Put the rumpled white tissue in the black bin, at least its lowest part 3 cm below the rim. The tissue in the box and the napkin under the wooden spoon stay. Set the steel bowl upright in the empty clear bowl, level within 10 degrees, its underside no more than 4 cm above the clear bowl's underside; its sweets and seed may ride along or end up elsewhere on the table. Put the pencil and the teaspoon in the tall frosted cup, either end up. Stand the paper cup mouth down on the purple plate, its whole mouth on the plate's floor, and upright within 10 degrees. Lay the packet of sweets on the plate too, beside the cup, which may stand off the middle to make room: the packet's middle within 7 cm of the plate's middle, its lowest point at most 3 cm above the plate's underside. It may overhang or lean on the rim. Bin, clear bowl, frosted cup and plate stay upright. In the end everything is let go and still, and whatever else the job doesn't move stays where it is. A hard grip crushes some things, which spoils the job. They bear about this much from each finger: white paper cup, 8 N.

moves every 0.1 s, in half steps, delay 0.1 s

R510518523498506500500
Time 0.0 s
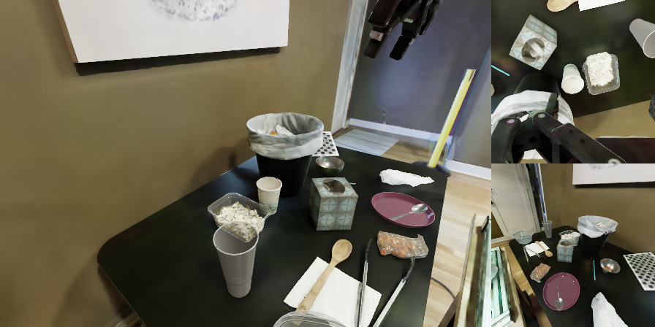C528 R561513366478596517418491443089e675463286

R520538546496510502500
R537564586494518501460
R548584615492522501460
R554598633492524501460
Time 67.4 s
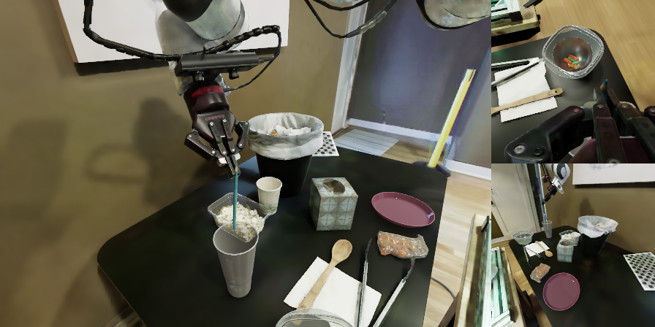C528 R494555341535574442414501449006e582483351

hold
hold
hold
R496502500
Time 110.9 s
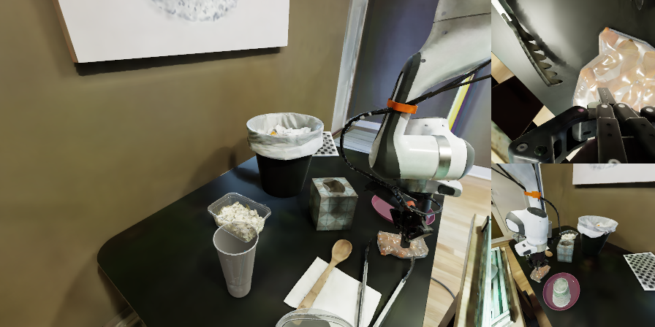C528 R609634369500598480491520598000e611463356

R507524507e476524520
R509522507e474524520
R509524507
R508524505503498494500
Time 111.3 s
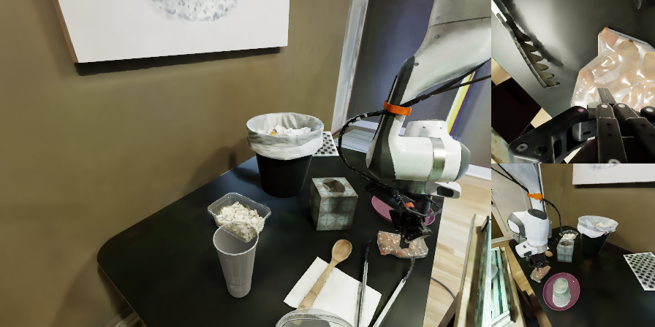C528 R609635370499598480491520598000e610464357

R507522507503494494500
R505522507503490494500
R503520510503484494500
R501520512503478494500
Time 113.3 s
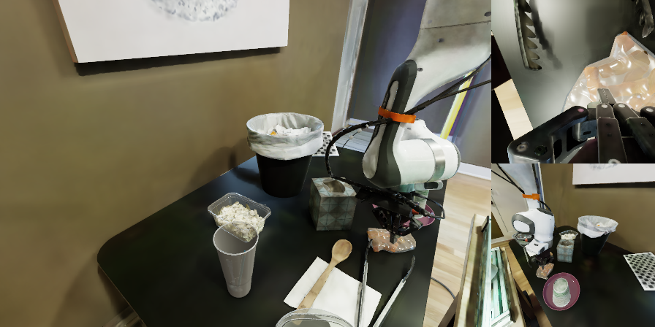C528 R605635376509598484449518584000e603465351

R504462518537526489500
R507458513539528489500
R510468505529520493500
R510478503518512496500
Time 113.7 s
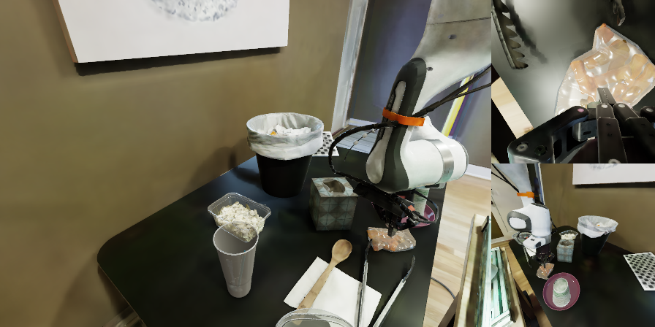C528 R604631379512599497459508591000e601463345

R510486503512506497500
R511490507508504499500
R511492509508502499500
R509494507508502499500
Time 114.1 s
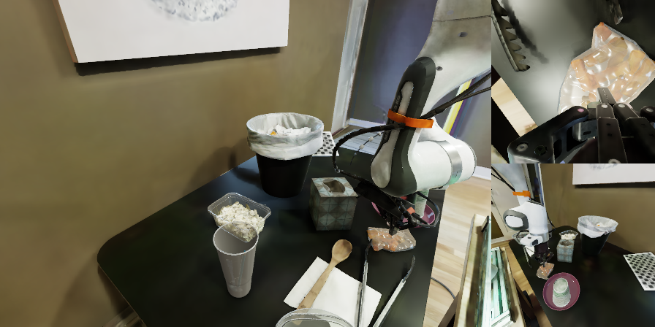C528 R605630379513599500461505592000e601462341

R506496503506502499500
R502498500
hold
hold
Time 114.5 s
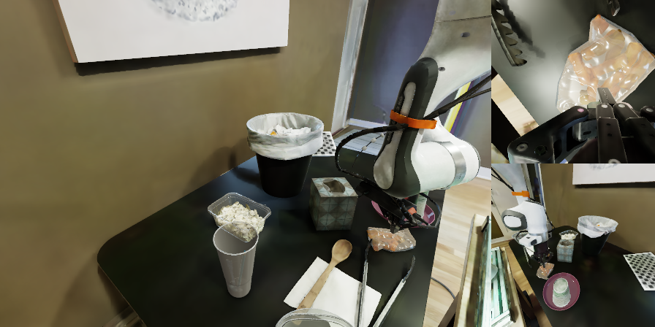C528 R606629380514599503463503593000e601462341

hold
hold
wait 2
R508512503500522500500
R514522505500544500500
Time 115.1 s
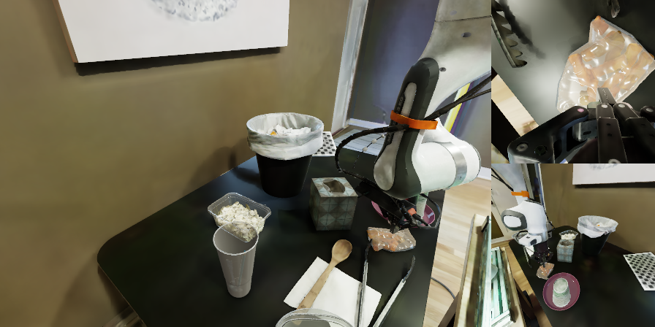C528 R606629379514599503464502593000e601462341

R514532505498550500500
R509542509498548500500
R503548510496532498500
R499550508496518498500
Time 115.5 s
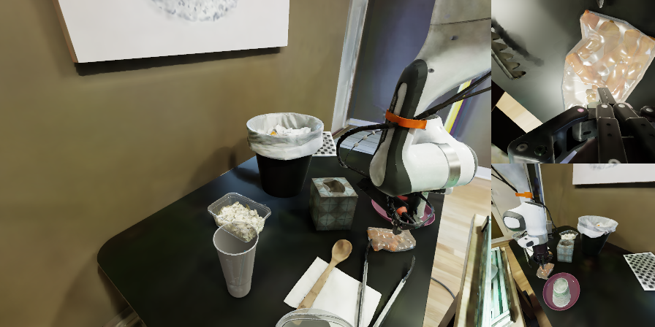C528 R608630379513599501485501599000e600463344

R497544508496508498500
R495538506
R497532508
R497526508
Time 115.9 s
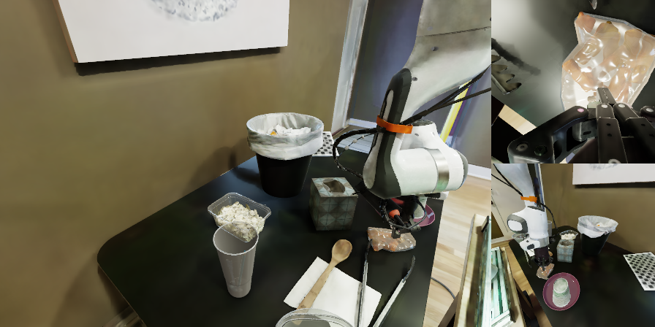C528 R608634379514599499491502600000e598467348

R497524506
R497524506
R499524506
R499526506
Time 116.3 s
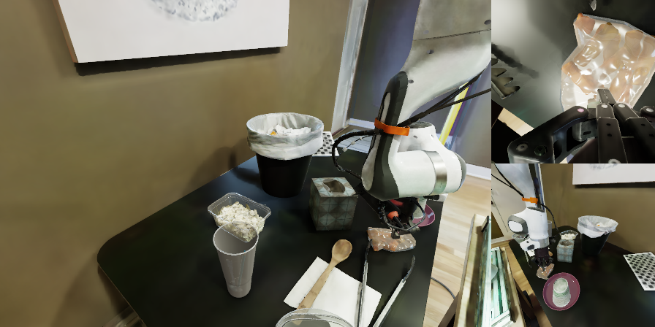C528 R608635379514599500492502600000e598467350

R499526506e482528526
R499528506e480528526
R498526502
R496526500
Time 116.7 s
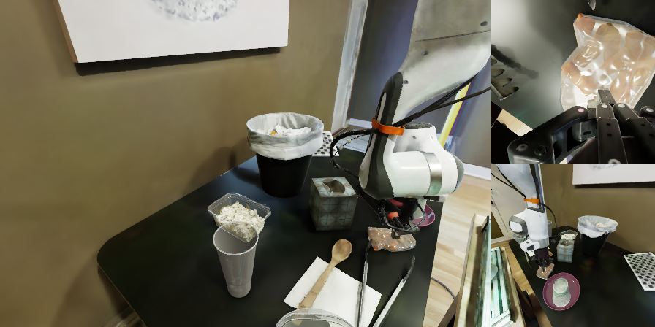C528 R608636379513599500492501600000e598468351

R494526495
R491526491
R489526487
R487526483
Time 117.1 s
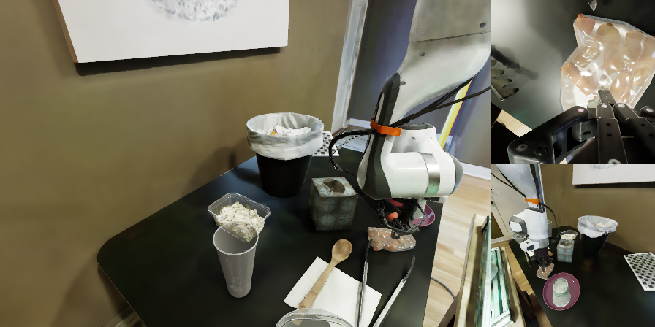C528 R608636379514599501492500600000e597468351

R488526481496496500500
R490526481
R493526483494498499500e481522514
R497526488492498499500e479522510
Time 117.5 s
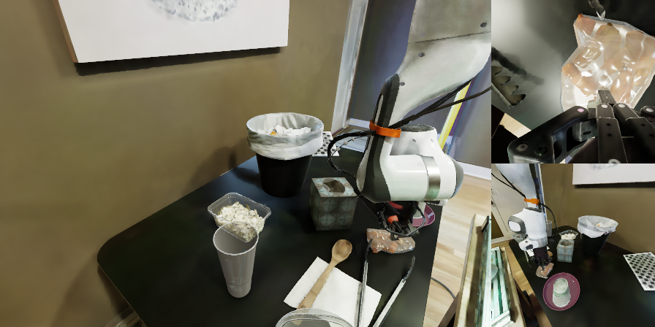C528 R606636377513599502492499600000e597469351

R495516491492496499500
R493506493492496499500
R493490493492496499500
R493476493494498499500
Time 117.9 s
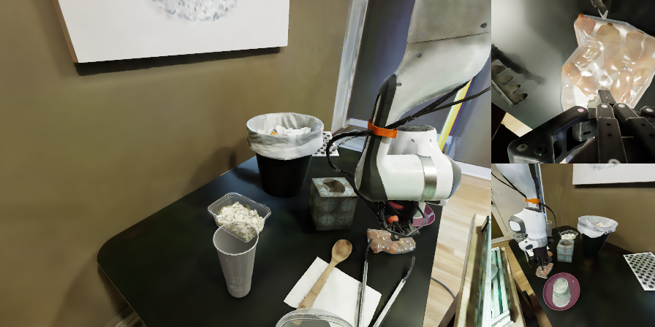C528 R607636377514599501492500600000e596468348

R513478493
R531484493
R549492494494500501500
R560496503494498501500
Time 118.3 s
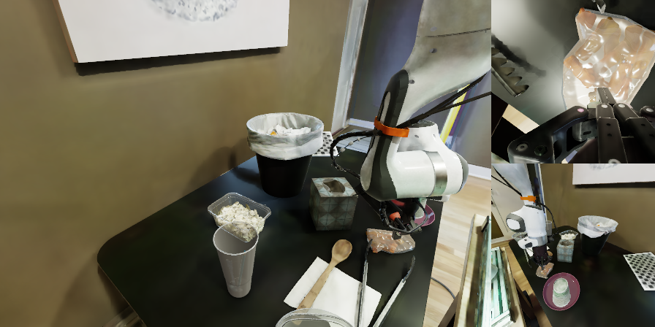C528 R608633377515599501491500600000e596466344

R543498508496498502540
R524500506496498504540
R504500502498496504540
R494500499498496504540
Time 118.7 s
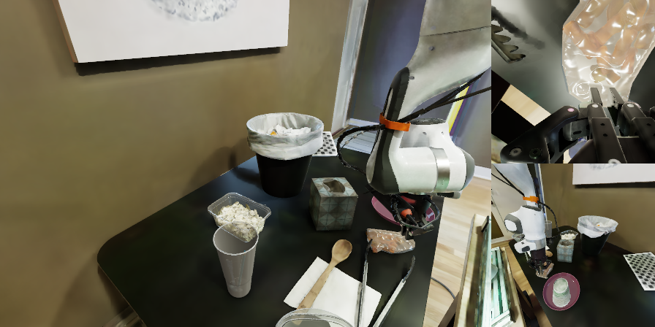C528 R615633378515599499493502600019e599466348

R494500499498496502540
R496500500498496502540
R496502500498496502540
R498502500498498502536
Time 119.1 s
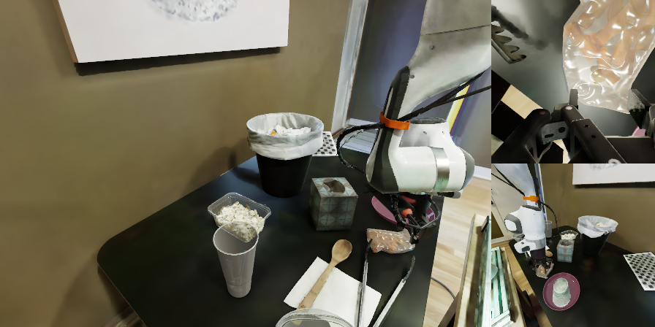C528 R615632378515599499491502600063e600465349

R498502500498498502526
R500502502500500502516
R500502502500500500506
R500500502e496502498
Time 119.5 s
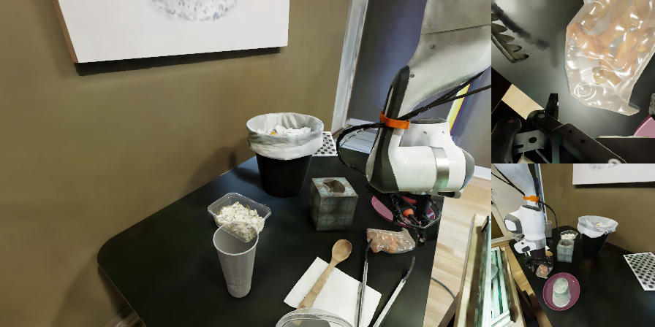C528 R615633377514599499490503599089e601465349

hold
hold
hold
hold
hold
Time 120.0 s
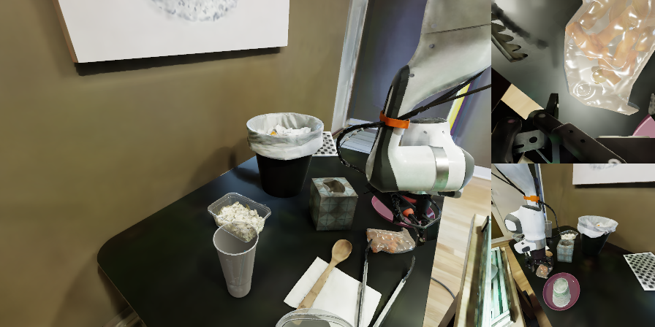C528 R615632378514599499490503599088e601465349

hold
hold
hold
hold
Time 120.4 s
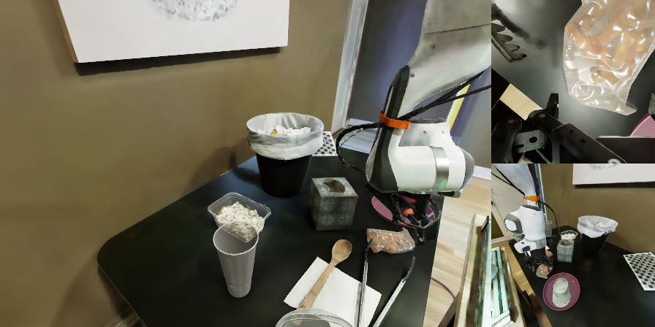C528 R615632378514599499490502599088e600465349

hold
hold
hold
hold
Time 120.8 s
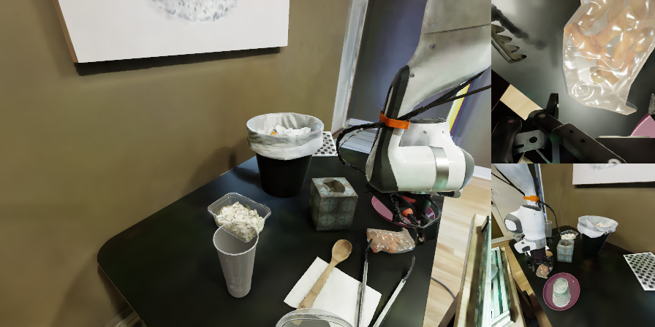C528 R615632378514599499490502600088e600465349

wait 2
R499508506
R501514512500502500500
R501522514
R503528514
R507530517
R509530517
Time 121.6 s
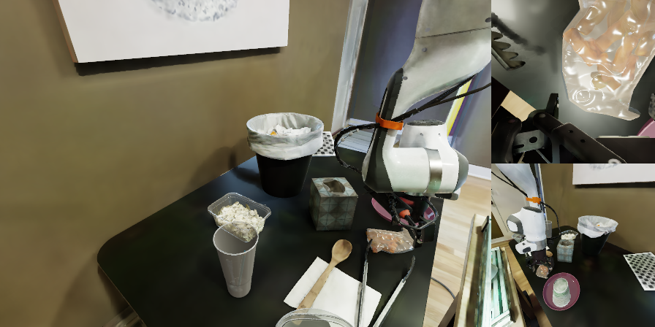C528 R614635378514599498493503600088e601468354

R511530517
R511528515
R511524513e539534580
R509520511e538530570
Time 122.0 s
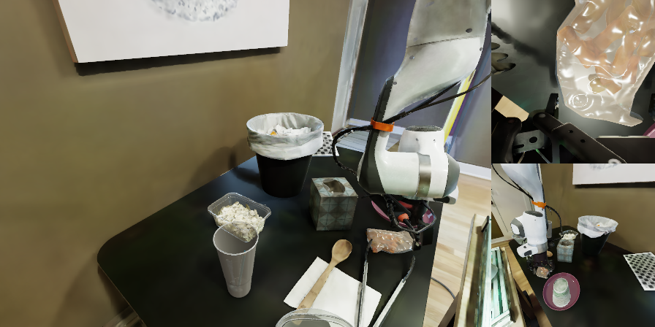C528 R615638379514599498493503600088e603471362

R505514510
R501508510
R499504510502494500500
R497500510502492500500
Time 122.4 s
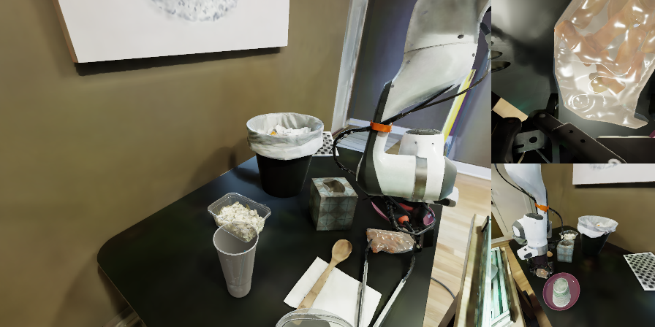C528 R616640379514599498494503600088e607474369

R499500508
R501500506
R504500504
hold
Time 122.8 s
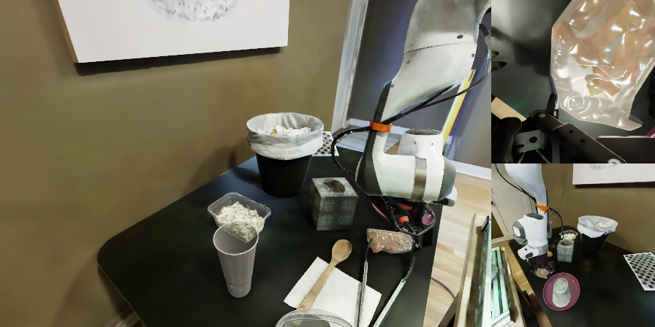C528 R616640380514599499491502600088e608474369

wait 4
R496500498
R492498497
R492500497
R492502495
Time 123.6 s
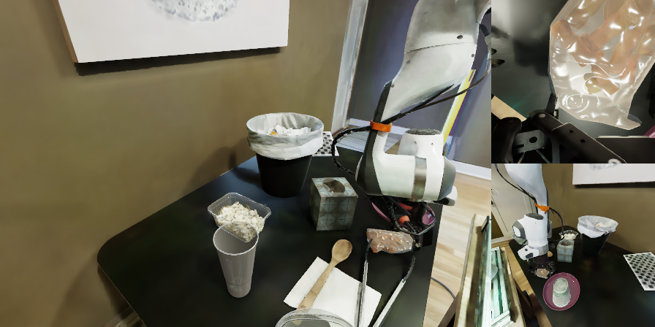C528 R616640380514599499491502600088e608474370

R494504495
R496506496
R498506496
R500508498
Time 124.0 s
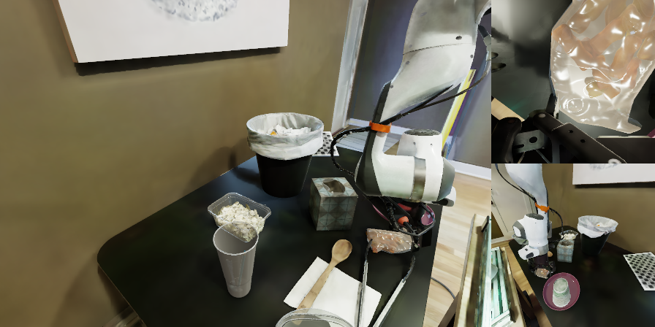C528 R615640380514599499490503599088e608475370

R500508498
R500508500
R500508500500506500500
R500506498500506500500
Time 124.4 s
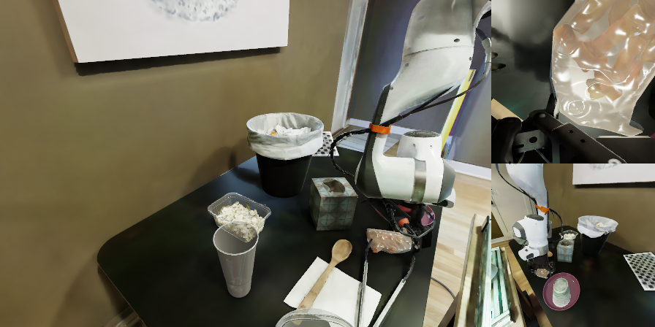C528 R616641380514599499489503599088e608476372

R500506498500506500500
R500506498
R498508498
R498508498
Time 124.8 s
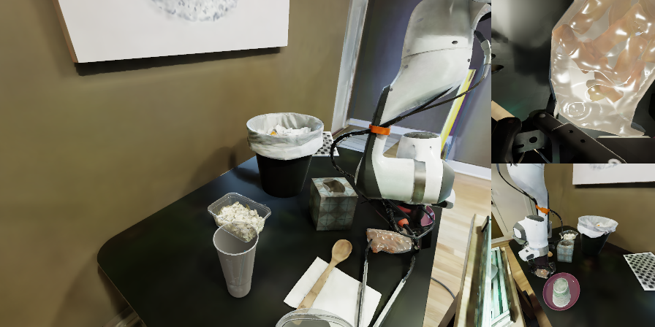C528 R616642380514599498490503599088e609477373

R500510496
R501510494
R501510494
R503510492
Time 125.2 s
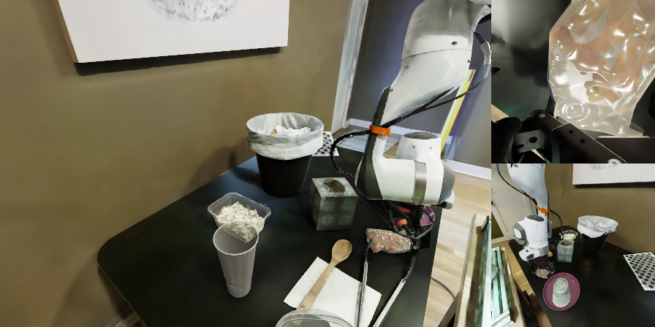C528 R615642380514599500490502599089e609477374

R503510492
R503510492
R503510492
R503510492
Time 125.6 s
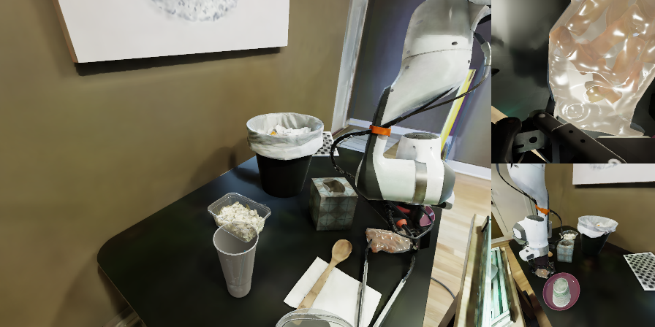C528 R615642381514599500490502600089e610477374

R503510492
R503510492
R503510492
R503510492
R503510492
R503510492
R503510492
R503510492
R503510492
R502502496
R502496498
R502490498
R500484498
R499482494
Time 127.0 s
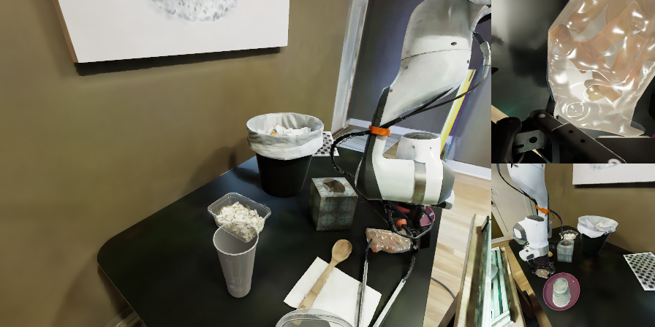C528 R616642381515599499491502600089e608477373

R495480491
R493482493
R494486495
R496488496
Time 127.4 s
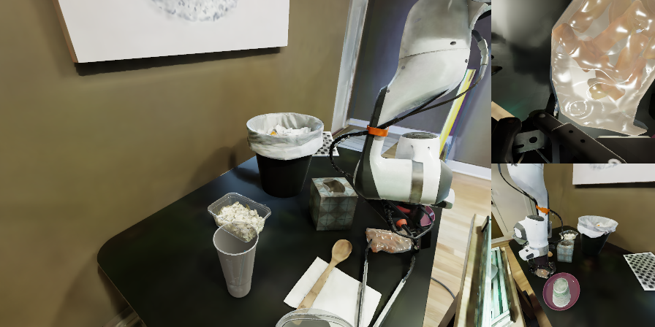C528 R616642380515599499491503600089e606476371

R496490496
R496492496
R498494498
R500496498
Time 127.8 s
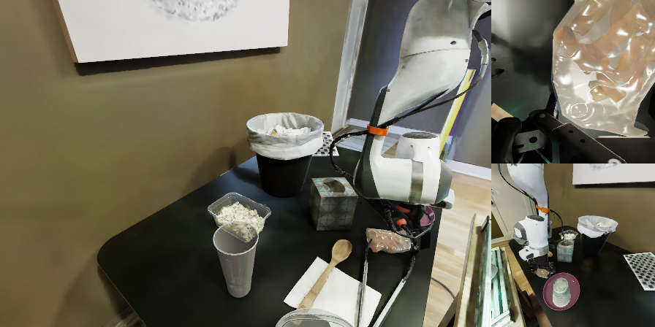C528 R615642380514599498492503600089e607476371

R502496498
R504498496
R505500494
R505502494
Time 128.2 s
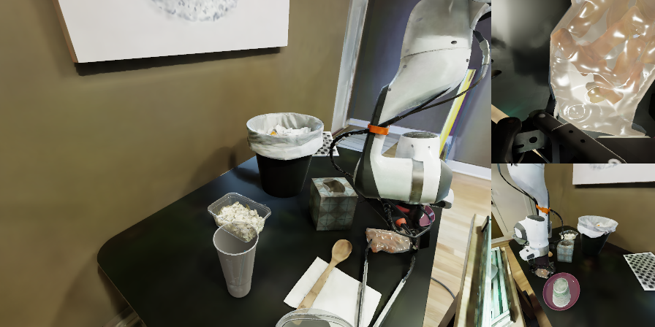C528 R615642380514599498491503600089e608477373

R505504492
R505506492
R505506490
R505508490
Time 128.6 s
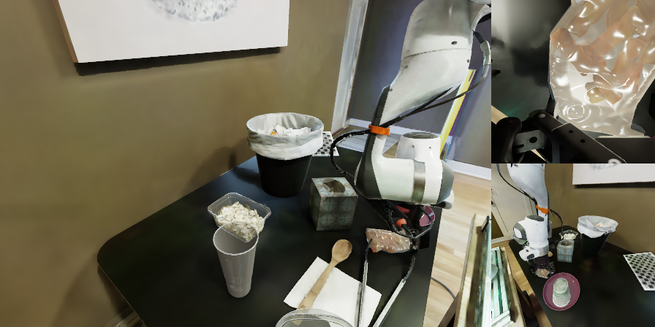C528 R615642380514599499491502600089e609477374

R505510490
R505510490
R505510490
R505510490
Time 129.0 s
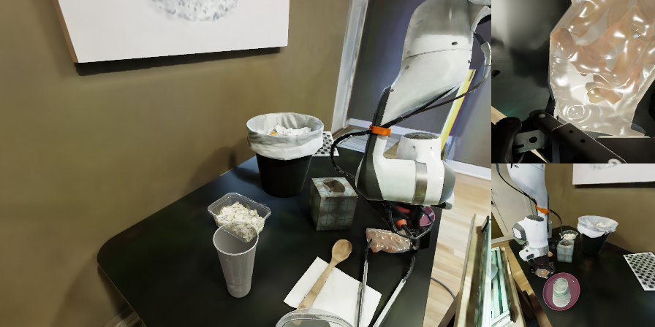C528 R615642380514599500490502600089e610477374

R505510490
R505510490
R505510490
R505510490
R505510490
R505510490
R505510490
R505510490
R505510490
R505510490
R505510490
R505510490
R505512490
R505514488
R505516488
R505518488
